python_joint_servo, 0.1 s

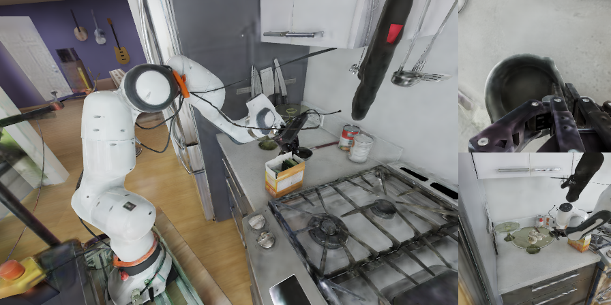R joints 23 23 -32 -113 -27 156 -71, 698 -127 62, 36 -42 -83, -93 -8 -36, 8. Camera 50 -480 589, 50 66 -56, 75 -65 -10
arm.servo_j([0.400, 0.409, -0.555, -1.974, -0.473, 2.728, -1.248])
arm.gripper.move(0.008)

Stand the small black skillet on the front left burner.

arm.servo_j([0.406, 0.401, -0.562, -1.985, -0.484, 2.730, -1.242])
arm.gripper.move(0.000)
